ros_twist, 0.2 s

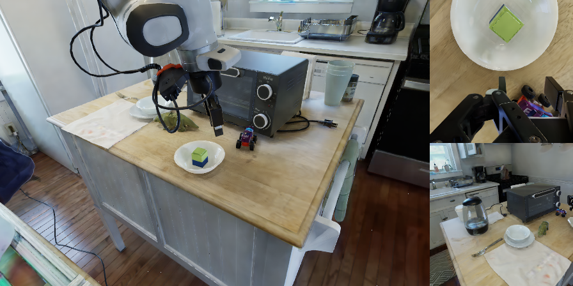R 490 -261 100, 13 -10 -99, 72 70 3, 49. Camera 22 -557 413, 70 45 -55, 52 -85 -4

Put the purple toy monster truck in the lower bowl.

twist: {linear: {x: 0.052, y: -0.038, z: 0.003}, angular: {x: -0.10, y: -0.13, z: 0.75}}
gripper: {position: 0.049}
